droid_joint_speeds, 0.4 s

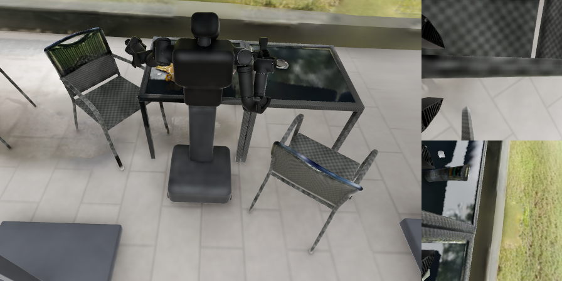R joints 24 -9 -48 -160 -26 63 38, 368 -338 231, 92 25 -29, 26 -97 0, 94. L joints -49 26 20 -40 52 57 49, 557 548 -66, 26 25 -93, 83 -55 8, 65. Camera -1376 -23 1299, 64 -2 -76, 1 -100 4

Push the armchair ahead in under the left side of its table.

[0.00, 0.00, 0.00, 0.00, 0.00, 0.00, 0.00, 0.00, 0.02, -0.01, 0.01, -0.03, 0.00, 0.00, 0.00, 0.08]
